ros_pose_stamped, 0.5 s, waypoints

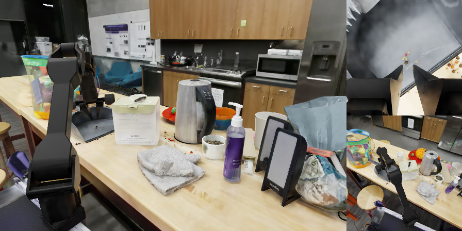R 351 361 59, 12 5 -99, 76 -65 6, 17. Camera -163 -399 362, 78 54 -33, 57 -82 -1
pose: {position: {x: 0.3515, y: 0.3610, z: 0.0591}, orientation: {x: 0.905, y: 0.420, z: 0.067, w: 0.002}}
gripper: {position: 0.0172}

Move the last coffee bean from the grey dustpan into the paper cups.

pose: {position: {x: 0.3523, y: 0.3605, z: 0.0446}, orientation: {x: 0.906, y: 0.421, z: 0.047, w: 0.012}}
gripper: {position: 0.0179}
